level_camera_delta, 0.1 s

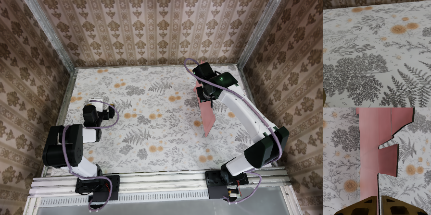R 229 686 489, 22 85 48, 96 -28 7, 1. L -320 851 525, -6 41 91, 100 6 4, 93. Camera 935, 1 86 52, 100 -1 0

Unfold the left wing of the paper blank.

R474506500499499497499 L500500500500500500501
